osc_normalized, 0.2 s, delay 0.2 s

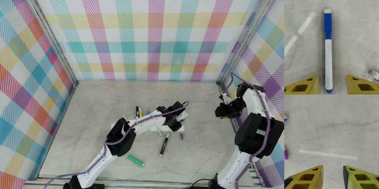R 368 -410 127, 9 26 -96, 0 -96 -26, 23. L 365 -173 32, 27 -37 -89, -82 -58 0, 32. Camera -80 4 868, 63 3 -77, 3 -100 -2

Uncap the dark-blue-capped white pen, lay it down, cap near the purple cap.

[0.000, 0.000, 0.000, 0.000, 0.000, 0.000, 0.51, -0.003, 0.004, -0.032, 0.012, 0.009, 0.000, 0.31]
